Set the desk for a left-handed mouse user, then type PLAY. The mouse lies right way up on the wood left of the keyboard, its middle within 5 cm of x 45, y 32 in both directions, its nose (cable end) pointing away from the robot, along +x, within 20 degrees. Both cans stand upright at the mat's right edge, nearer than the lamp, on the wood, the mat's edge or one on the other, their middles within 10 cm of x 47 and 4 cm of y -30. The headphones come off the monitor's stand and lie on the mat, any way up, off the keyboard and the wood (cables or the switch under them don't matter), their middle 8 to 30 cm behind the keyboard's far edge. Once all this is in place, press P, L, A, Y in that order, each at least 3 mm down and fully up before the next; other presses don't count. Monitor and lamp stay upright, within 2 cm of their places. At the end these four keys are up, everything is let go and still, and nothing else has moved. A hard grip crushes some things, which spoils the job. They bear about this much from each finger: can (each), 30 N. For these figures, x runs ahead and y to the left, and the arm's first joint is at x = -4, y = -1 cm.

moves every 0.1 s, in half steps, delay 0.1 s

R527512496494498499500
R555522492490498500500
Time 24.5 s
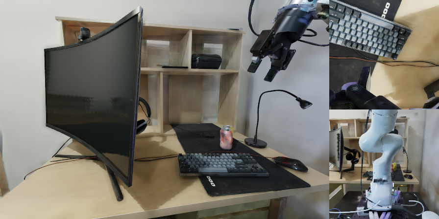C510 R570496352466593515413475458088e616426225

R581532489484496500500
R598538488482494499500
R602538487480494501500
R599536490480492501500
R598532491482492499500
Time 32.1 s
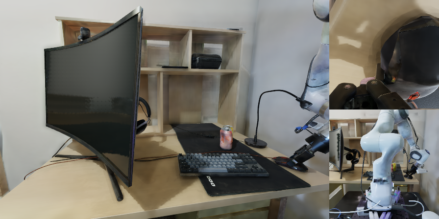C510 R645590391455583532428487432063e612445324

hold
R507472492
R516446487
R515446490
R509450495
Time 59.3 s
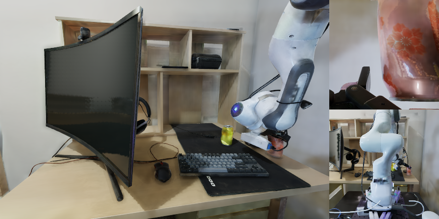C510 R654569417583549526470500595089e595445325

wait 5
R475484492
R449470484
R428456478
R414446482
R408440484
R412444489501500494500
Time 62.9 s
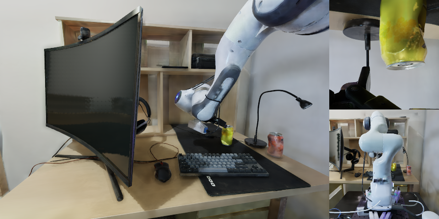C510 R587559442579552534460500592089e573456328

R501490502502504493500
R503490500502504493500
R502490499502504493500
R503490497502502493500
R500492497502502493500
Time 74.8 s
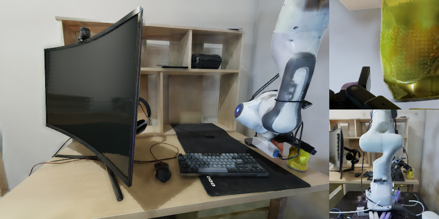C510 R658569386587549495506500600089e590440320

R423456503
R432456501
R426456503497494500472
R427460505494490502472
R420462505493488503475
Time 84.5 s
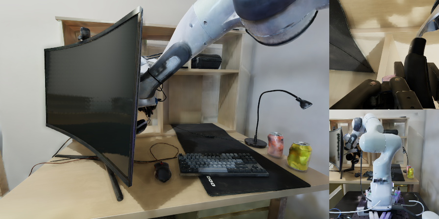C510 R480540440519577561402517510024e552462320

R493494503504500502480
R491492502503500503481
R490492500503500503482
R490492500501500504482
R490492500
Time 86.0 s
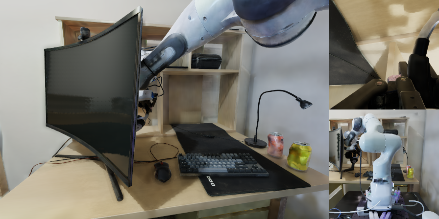C510 R479536437519583552403509522019e552462320

R473480463482532535490
R477480459483534534490
R485480456484534531490
R507472451488534527490
R530462448494534525490
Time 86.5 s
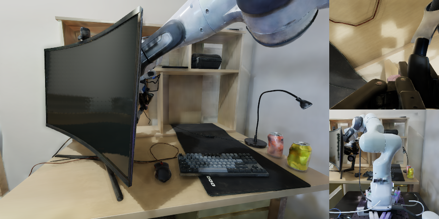C510 R473531431509590543409491540019e554460319

R562454443499530518490
R589450439503524513490
R615450436500518510490
R631436443502516509490
R645426448500514510490
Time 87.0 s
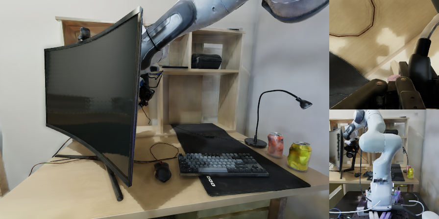C510 R476524426504590543417479552019e560448315

R623440455501510507490
R623442452499510508490
R624444450498508510490
R628444446496506511490
R607464448495502507490
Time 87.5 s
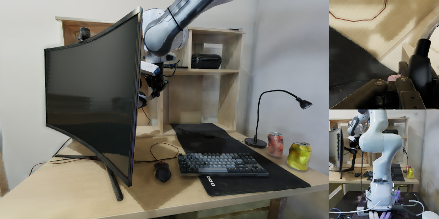C510 R492511423500589545422472556019e572434306

R581486451
R552508456493496498490
R533520461493496498490
R526522469495496497490
R527520476495496497490
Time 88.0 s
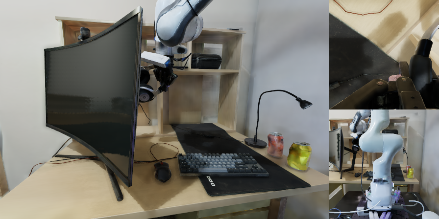C510 R501506419498589545424469557018e578427299

R525516483496498495490
R517510489
R508504494
hold
R496500501
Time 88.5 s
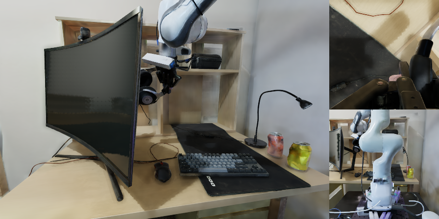C510 R505508416499590543423472557018e580425297

R495500504
R498500504
R498500504
R498500504
R498500504
R498500504
R498500504
R498500504
R518522509491504505490
R537544514483506508490
R555566520478506510490
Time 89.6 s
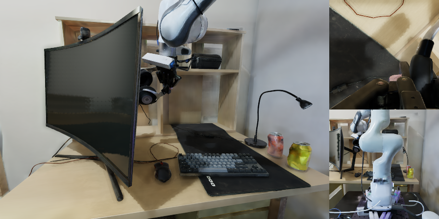C510 R505509416498591542424472558017e580426298

R548560518482504509490
R548564515482504509490
R546566509480504511490
R550572508477504513490
R538558506483504511490
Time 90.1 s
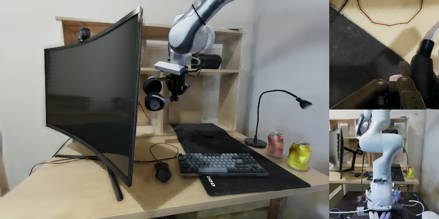C510 R515519420494595530428475565017e582428303

R542560507483504511490
R543562506482504512490
R549570507479504512490
R541556506483502511490
R543560506482502509490
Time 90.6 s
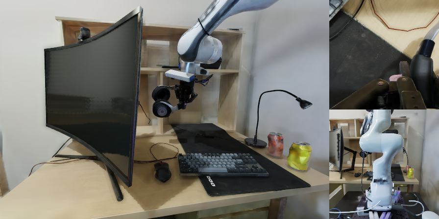C510 R526530422488597519433478570017e586430308

R543560506480504511490
R549566507477504513490
R538552506480502511490
R542554507480502511490
R542556507482504512490
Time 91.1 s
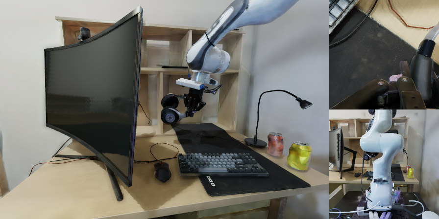C510 R536541424482598509436481575017e590434314

R548562505478504515490
R537550504482502512490
R541552506480504511490
R543554506482504512490
R549560507480504513490
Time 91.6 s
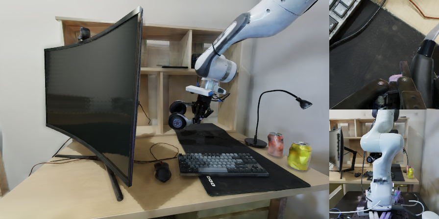C510 R546551426476597501441484579017e595439320

R538548503483502511490e516536533
R542550505483504511490e519538533
R547552504483504511490
R555558505482506512490
R545548502485504510490
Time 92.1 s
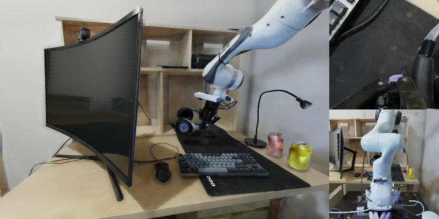C510 R556560427469595495445487583016e599445325

R549552504484504513490
R549556504484504513490
R552562504483504514490
R537548501486504511490
R526554500489502509490
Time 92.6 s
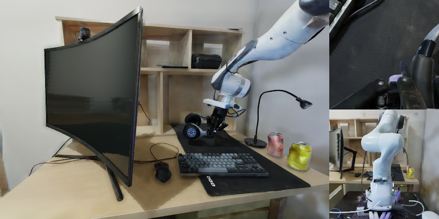C510 R568570429463592490450490586016e605452330

R512554498491500508490
R505552496491498505490
R502546496491498505490
R499540496493498503490
R499534496495498504490
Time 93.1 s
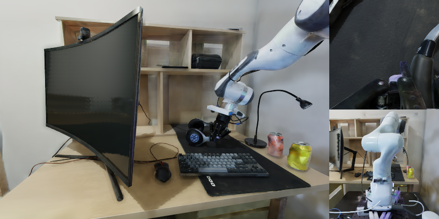C510 R571579430460591488452491587016e608459334

R498530494
R498526494
R498528494
R496532495
R496536495
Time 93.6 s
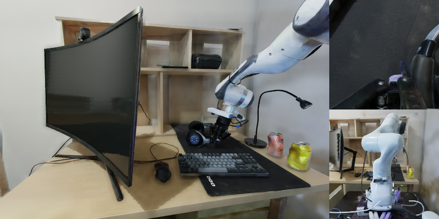C510 R571582429459590487451491587016e608461335

R496536495
R497532497
R497526497
R496522498
R496520498
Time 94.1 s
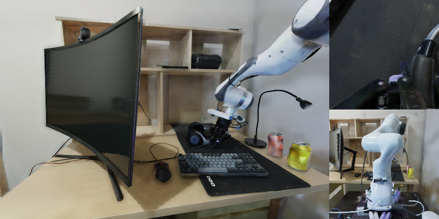C510 R571584429459590486451491587016e608463336

R496520498
R496520498
R497516500
R497512500
R497504500
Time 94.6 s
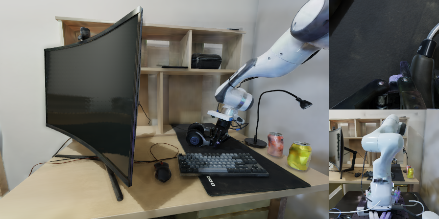C510 R571586429459590486451492587016e608464336

hold
hold
hold
hold
R502496499
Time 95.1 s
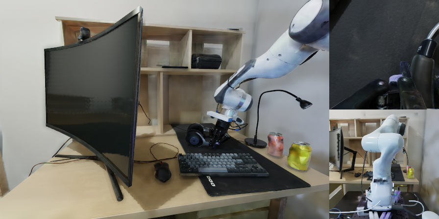C510 R571587429459590486451492587016e608464337

R502496499
R502496499
R502496499
R502496499
R502496499499500498530
R502496499499500498530
R502498499499500498530
R502498496497500500520
R502500493497500500511
